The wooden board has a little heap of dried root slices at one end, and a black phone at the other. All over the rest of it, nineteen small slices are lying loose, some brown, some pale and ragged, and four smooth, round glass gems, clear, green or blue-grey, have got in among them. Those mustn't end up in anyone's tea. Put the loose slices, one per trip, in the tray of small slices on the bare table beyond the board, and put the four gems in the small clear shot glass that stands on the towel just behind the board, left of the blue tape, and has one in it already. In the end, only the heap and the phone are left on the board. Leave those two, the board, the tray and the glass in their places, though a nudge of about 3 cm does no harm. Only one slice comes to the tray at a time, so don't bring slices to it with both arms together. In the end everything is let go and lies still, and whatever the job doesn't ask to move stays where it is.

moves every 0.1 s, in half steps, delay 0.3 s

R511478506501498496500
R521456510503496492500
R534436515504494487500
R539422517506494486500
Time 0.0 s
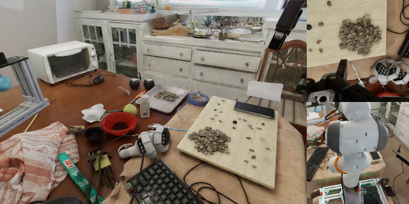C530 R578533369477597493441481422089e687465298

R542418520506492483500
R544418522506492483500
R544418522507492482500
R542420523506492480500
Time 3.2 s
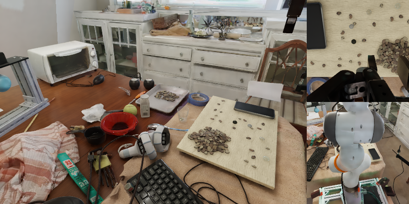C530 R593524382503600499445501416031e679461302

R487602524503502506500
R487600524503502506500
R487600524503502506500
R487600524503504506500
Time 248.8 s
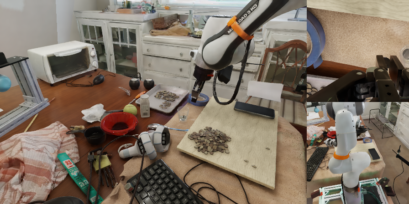C530 R545602428488598514456508410012e613472344

R383510549496504507490
R383514549494506506490
R385524548494506506490
R385534545494504506490
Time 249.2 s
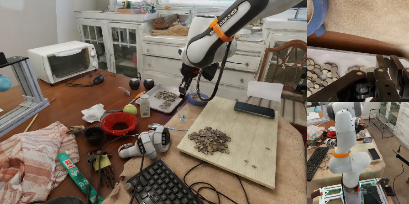C530 R533602436487598517455509411012e606479348

R391550540494504508490
R402560531494504508490
R419554520493504507490
R432552513493502504490
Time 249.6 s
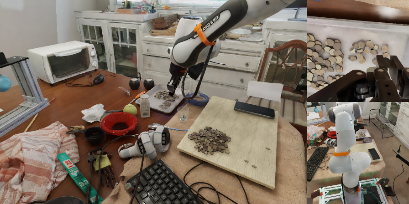C530 R521604445486597519452510413012e600489353

R439544506491500506490
R445538501491500506490
R451532495491500506490
R455528491490500504490
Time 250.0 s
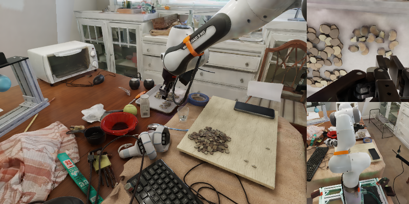C530 R514612450485597520450510414012e595499357

R456524490490500504490
R459518487490500504490
R462518487490500504490
R463518485490500504490
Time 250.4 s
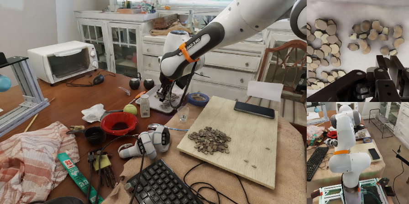C530 R511617452485597520450511414012e593504359

R465516484490500504490
R466514483490500504490
R468512481490500504490
R469508480490500504515
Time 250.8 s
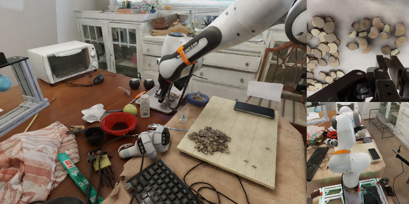C530 R510619453485597520450511414012e592507360

R471506478490500504515
R472504477490500504515
R473504478490500504507
R476502481491500506500
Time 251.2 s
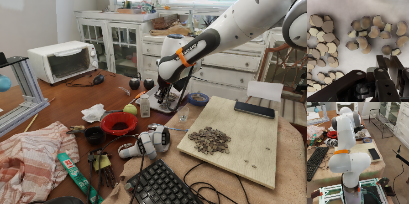C530 R509620453485597520450511414016e592509360

R485502490494500503500
R493502496
hold
hold
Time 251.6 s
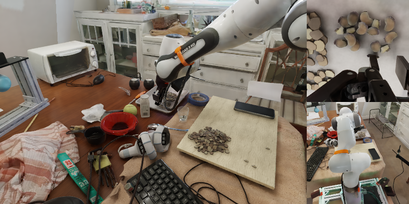C530 R506621451484597517450507414027e591510361

hold
hold
hold
R509472489
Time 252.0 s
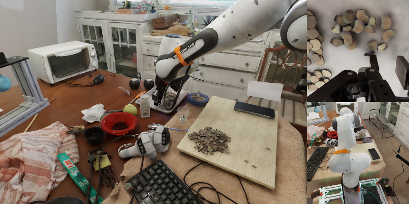C530 R506621451484597516450506414027e591510361

R517446478499500499500
R527424462497502497500
R540408447496504496500
R555410427494504494500
R568420415494506491500
R579442403494508491500
R588460398496508490500
